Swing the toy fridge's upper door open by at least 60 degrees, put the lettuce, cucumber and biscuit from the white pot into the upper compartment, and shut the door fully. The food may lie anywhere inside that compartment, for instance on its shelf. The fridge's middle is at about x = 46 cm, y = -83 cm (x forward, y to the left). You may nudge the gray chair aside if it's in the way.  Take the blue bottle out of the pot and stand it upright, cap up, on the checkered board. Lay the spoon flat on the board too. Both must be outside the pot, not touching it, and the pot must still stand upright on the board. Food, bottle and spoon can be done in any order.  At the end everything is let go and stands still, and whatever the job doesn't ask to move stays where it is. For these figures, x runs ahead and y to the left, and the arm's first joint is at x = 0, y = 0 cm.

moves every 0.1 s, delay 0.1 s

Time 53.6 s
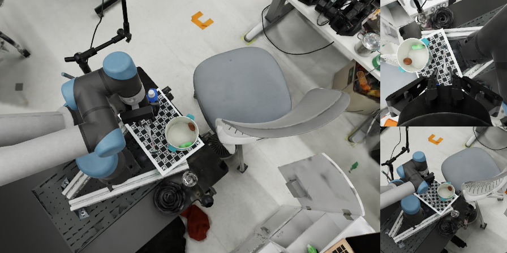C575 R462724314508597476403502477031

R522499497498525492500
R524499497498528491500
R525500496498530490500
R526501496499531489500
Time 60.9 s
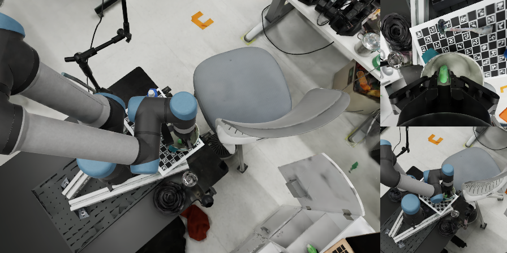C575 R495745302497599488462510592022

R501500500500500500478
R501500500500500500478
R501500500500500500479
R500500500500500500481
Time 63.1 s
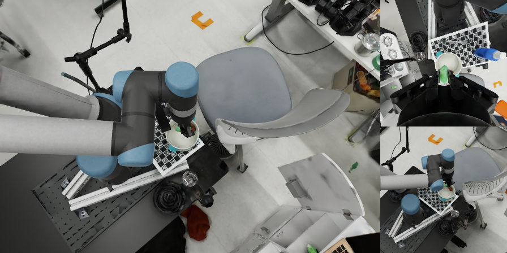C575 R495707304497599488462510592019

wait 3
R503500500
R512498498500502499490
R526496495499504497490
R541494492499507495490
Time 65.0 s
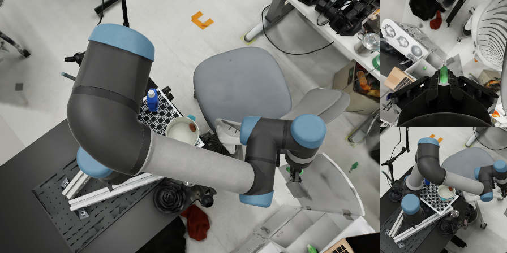C575 R590721267524594477523518596019

R575572432499519487490
R565577433499519488490
R553579435500518488490
R542580439500517488490
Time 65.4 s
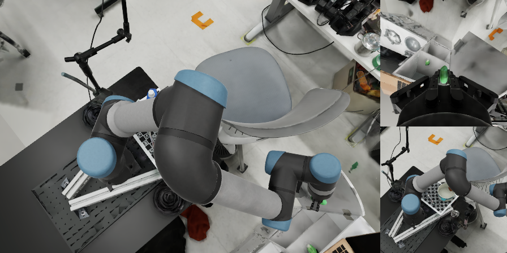C575 R617747243532589469548513587019

R531577443500515489490
R522573449499514490490
R514566456499512491490
R508559463500511492490
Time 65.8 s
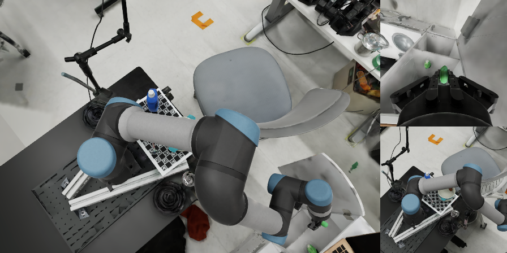C575 R628773223538584462565506576019

R503548471500508494490
R501536478500506496490
R499522487500504498490
R500511493
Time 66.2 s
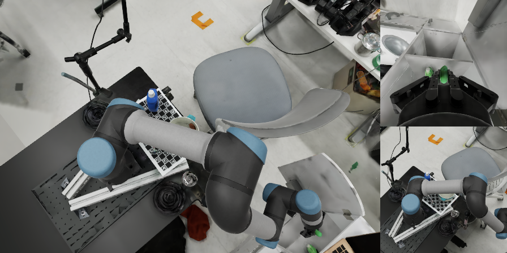C575 R629789214540581458572501570019

R499504497
R499502498
R499502499
R499502499
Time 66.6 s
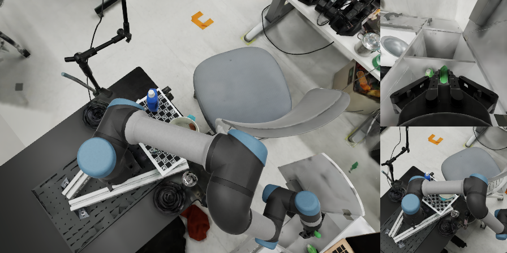C575 R629791213540581457573500569019

R499502499
R499502499
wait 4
R504501496
R507502492
R510502489
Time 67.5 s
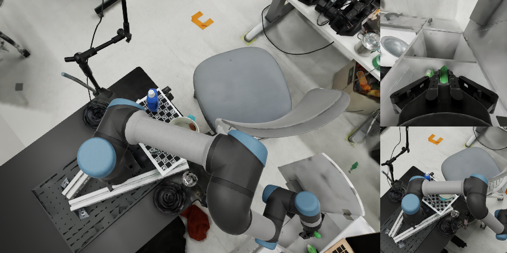C575 R630791212540581457573500568019

R510503489
R511503489
R511503489
R510503490
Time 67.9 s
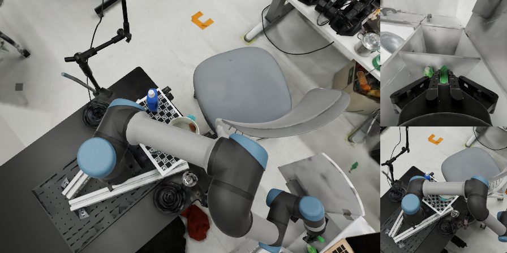C575 R633792207540581457573500568019

R509505491
R507507494
R505508495
R503506498500499500514
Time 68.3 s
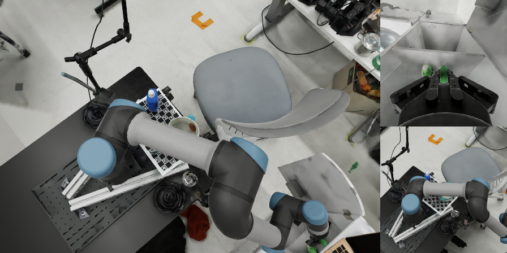C575 R636794204540581457573500568019

R501503499500499500511
R501500501500500500511
hold
hold
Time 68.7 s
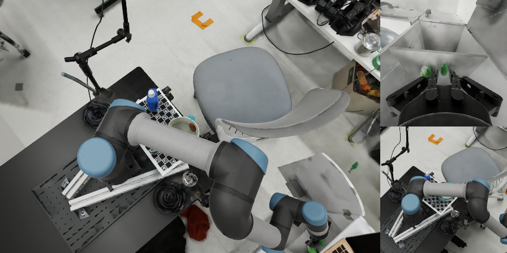C575 R637795204540581457573500568030

hold
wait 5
R496491504
R491483509
R484473517
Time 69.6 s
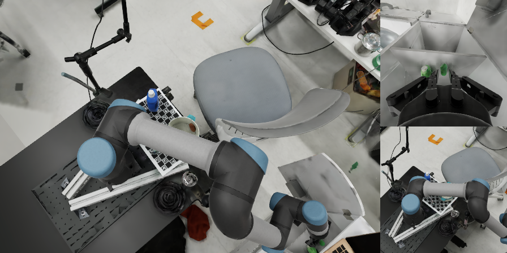C575 R636794205540581457573500568030

R480468522
R476465525500500499515
R475466526500500499515
R484477517499500499514
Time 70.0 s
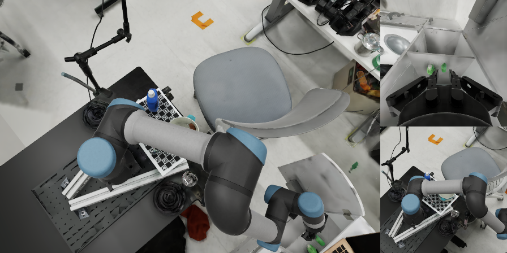C575 R628785213540581458573500568037

R494488507
R502495500
R501497500
R501498500
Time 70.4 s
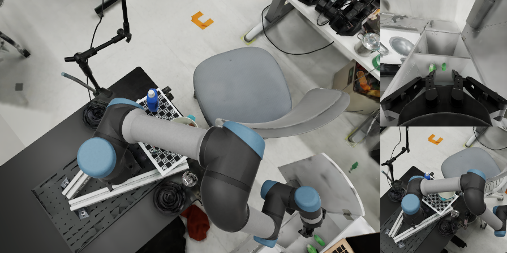C575 R625781216540581457573500568044

R501497499
R500498499
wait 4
R500496501500499501500
R498489505500497502500
R495479511500495503500
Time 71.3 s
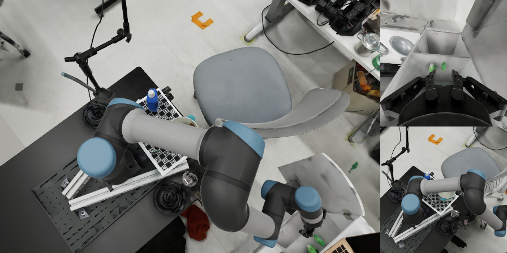C575 R625780216540581457572501569044

R491468519501492504500
R487457526501489506500
R481449533501486507500
R474443539500483508500
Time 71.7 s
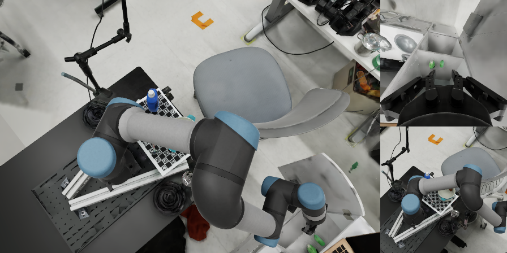C575 R622767223539584462565504576044

R465439545500481508500
R457436550500479509500
R448437555501478509500
R439439559501477509500
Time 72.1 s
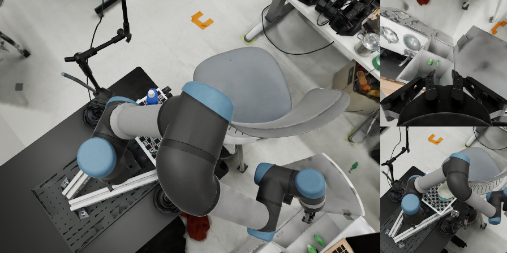C575 R609745239538588471544510589044

R429444561501476509500
R421450563501475509500
R415458564501475509500
R410466564502475508500
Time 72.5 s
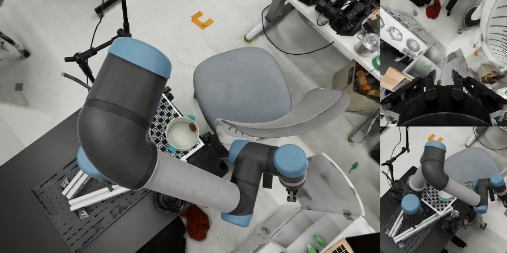C575 R583725261535592484514512598044

R406475562502475507500
R405485559503475506500
R406494556502476506500
R410502552503477505500
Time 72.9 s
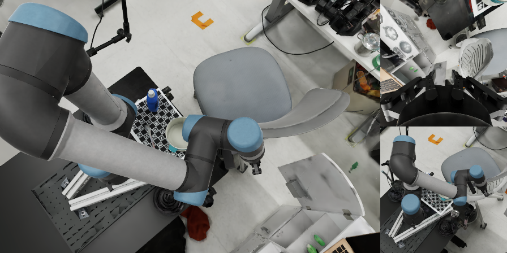C575 R550716283530595496483509598044

R414508547503478505500
R421513542503480504500
R428517537502482503500
R438519532502484502500
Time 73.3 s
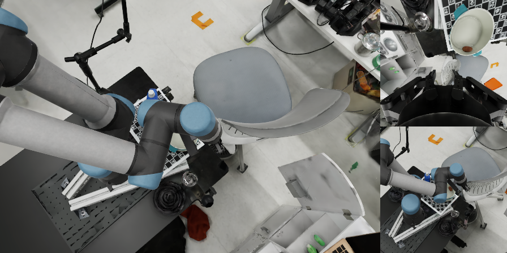C575 R520718300524597507457504590044

R447519526503486502500
R459517521503489502500
R469514515502492502500
R482509509501495501500
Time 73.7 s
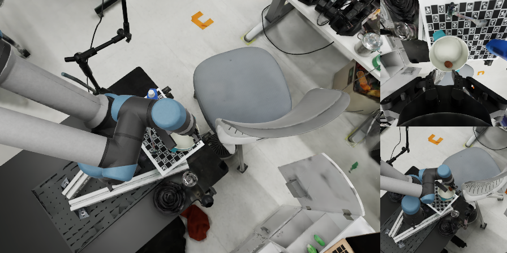C575 R502725309521597513443501582044

R491505504
R497502502
R499502501
hold
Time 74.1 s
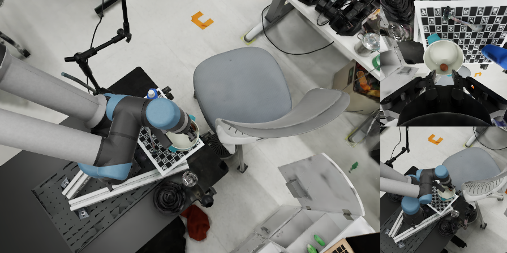C575 R499726310520597514440500580044

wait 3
R500506501500499501491
R502511502500499501491
R503514502500498500492
R503514502
R502514502
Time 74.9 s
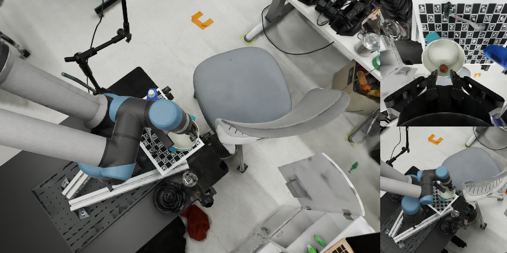C575 R499730311519597515439500579036

R502514502500499501500
R502514502
R503514502
R503514502
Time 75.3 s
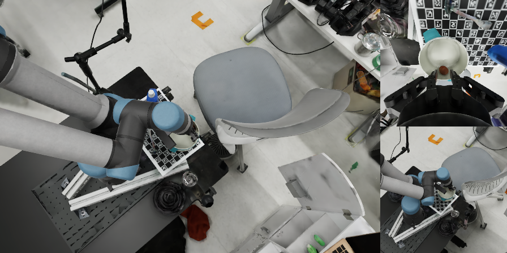C575 R500735312519597515438500578036

R503513502
R502511501
R501509501
R501508501
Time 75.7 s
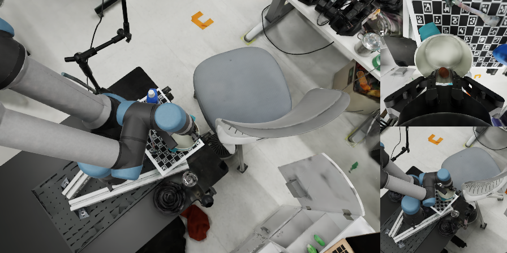C575 R501739312519597515438500578036

R501508501
R501507501
R501506501
R501504500
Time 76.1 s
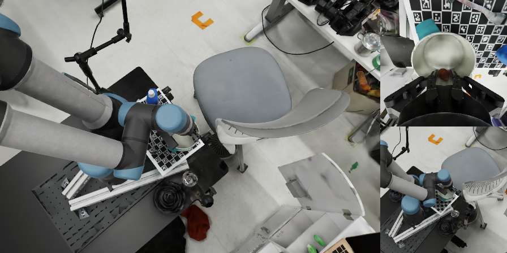C575 R502742313519597515438500578036

R500502500
R500500500500500500484
R500500500500500500484
R500500499500500500485
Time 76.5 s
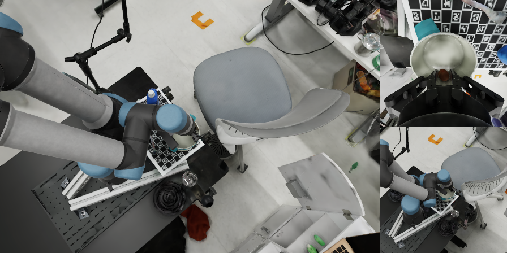C575 R502742313518597515438500578032

R500500499500500500490
R500500500500500500490
R500500500500500500490
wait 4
R499493499
R498486498
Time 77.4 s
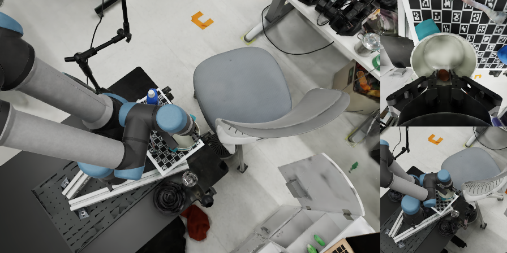C575 R502742313518597515438499578030

R497478497
R497475497
R497466496
R496459495
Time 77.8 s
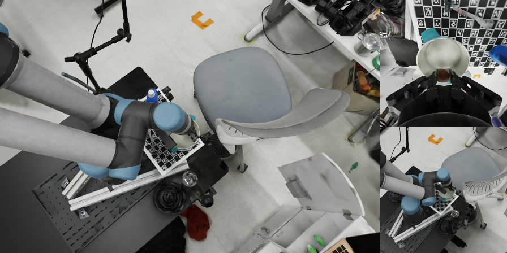C575 R500735312518597515438499578030

R496458494
R496463495
R499478497
R500489499
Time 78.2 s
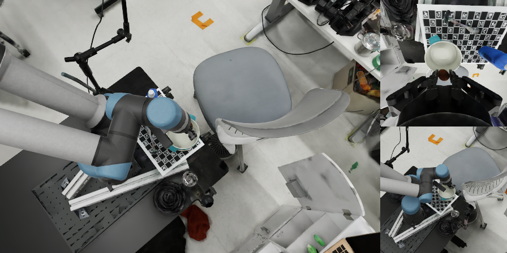C575 R498722310518597515438499578030

R501498500
R501498500
R502498499
R502498499
R501499500
hold
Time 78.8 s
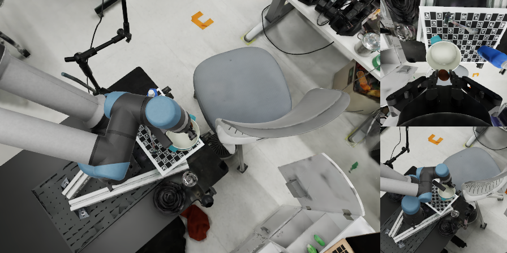C575 R498720310518597515438500578030

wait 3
R503499499
R510496496500502499490
R520491492499504499490
R532487487499507498490
R543483482499509498490
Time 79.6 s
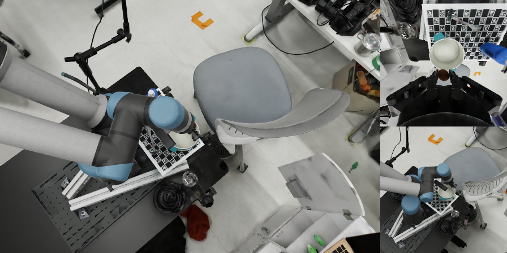C575 R503718308520597514440501580030

R554482476499511497490
R564482471498513497490
R574485466498515497490
R582489462498516496490
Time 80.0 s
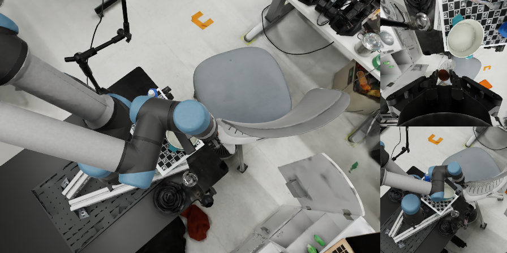C575 R523712299525596509452504588030

R589496457499517495490
R594503452499518494490
R597512448499520494490
R598521444499520494490
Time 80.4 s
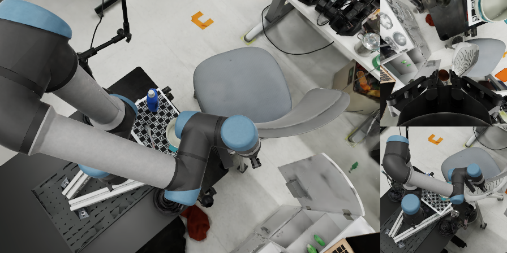C575 R555711283532595502472508596030

R597531442500520494490
R594541440500520493490
R589550440500521493490
R581559441500520492490
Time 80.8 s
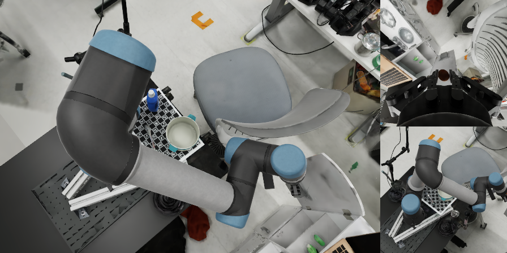C575 R590722262539592492498510600030

R573566442501520492490
R564572445501519492490
R555575448501518493490
R545576453501516493490
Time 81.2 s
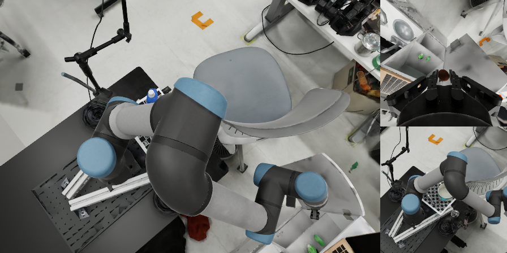C575 R616746241545587482523508597030

R535574458501515493490
R526571463501514493490
R519565469501513494490
R513557474501511495490
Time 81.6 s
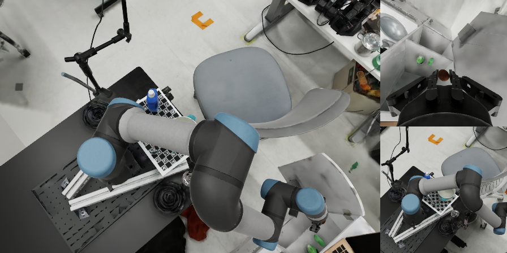C575 R628772226549583474541504591030

R508546480501509496490
R504535485501506497490
R501522491501504498490
R500511496
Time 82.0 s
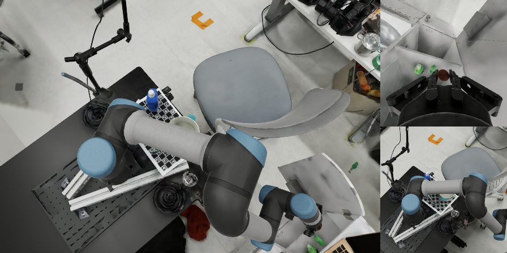C575 R631787220550581470550500587030

R499504498
hold
hold
hold
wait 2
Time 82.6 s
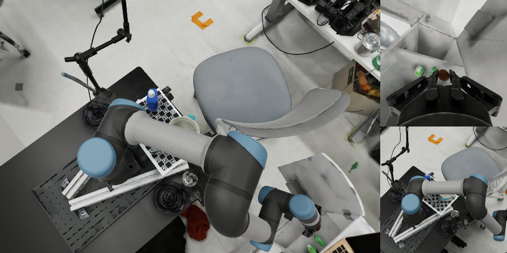C575 R631789219551581470551500586030

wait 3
R505500498
R509501495
R512501493
R511502493
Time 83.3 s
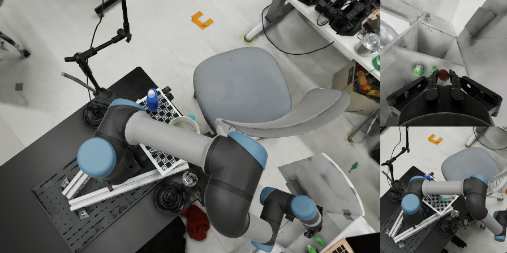C575 R634789217551581470551500586030

R512502494
R512503494
R512502494
R511502494
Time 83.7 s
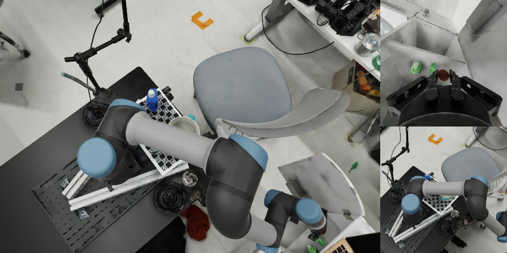C575 R637790215551581470551500586030

R511502494
R511503494
R511504494
R509505495
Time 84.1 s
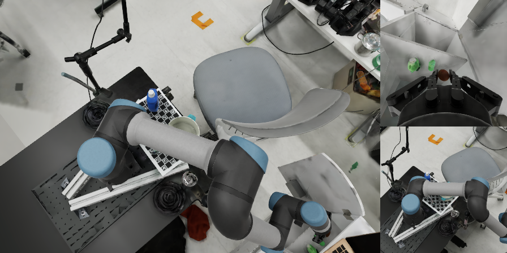C575 R641791213551581470551500586030

R507507496
R505508498
R503506499500499500514
R501503500500499500511
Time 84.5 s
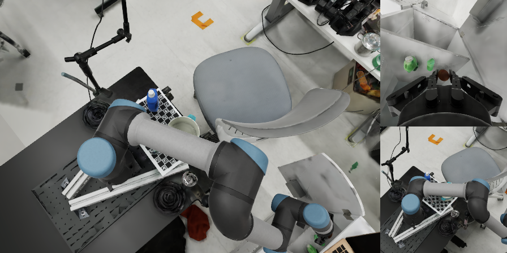C575 R644793211551581470551500586030

R500501501500500500511
hold
hold
hold
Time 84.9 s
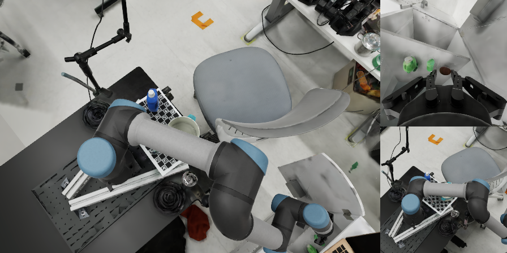C575 R644793211551581470551500586041

hold
hold
hold
hold
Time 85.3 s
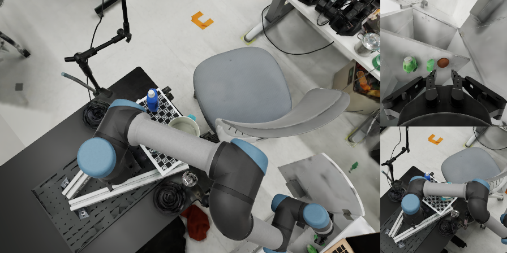C575 R644793211551581470551500586041

hold
R494491503
R489483506
R480473511
R475468514
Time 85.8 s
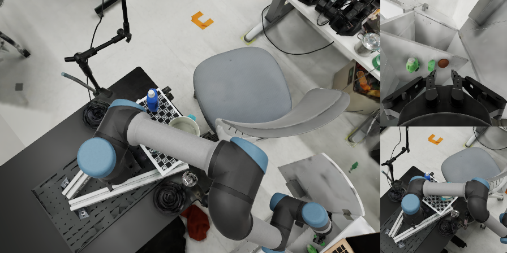C575 R641791213550581470551500586041

R470464517
R470464518
R473458522502503502500
R477453525505506505500
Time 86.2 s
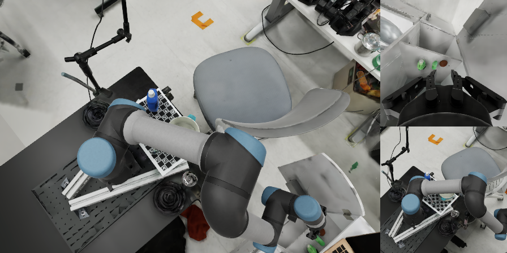C575 R630780219550582470552500586041

R478445529507509507500
R477444530508509508500
R475445531509511509509
R474447531511512510509
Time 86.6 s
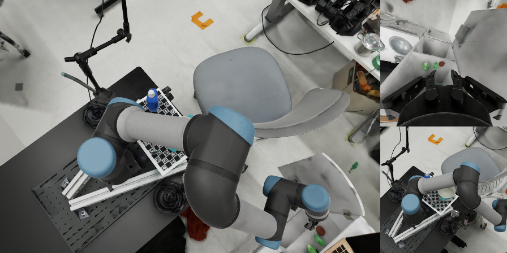C575 R622763230538588474560498580041

R475457528511513511509
R476466524512513511500
R483474522512514511500
R489474522512514511500
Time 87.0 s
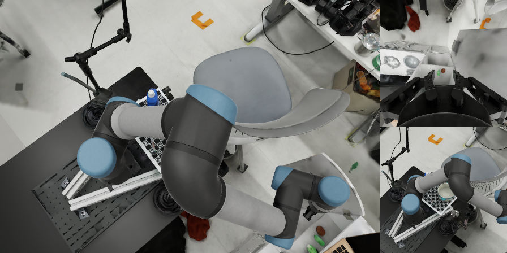C575 R613750240521596482573497569050

R508468525510512510500
R522461527509510509500
R539457529506508506500
R543459529505506504500
